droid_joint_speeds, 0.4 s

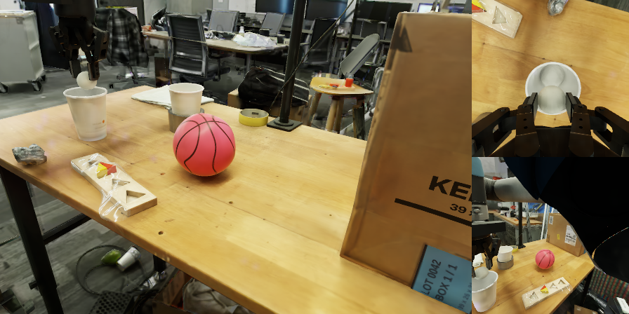R joints -164 -48 49 89 -270 0, 516 284 154, 0 -1 -100, -27 96 -1, 36. Camera 115 -371 312, 76 48 -44, 56 -83 6

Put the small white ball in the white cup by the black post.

[0.00, 0.01, 0.12, -0.13, 0.00, 0.00, 0.58]
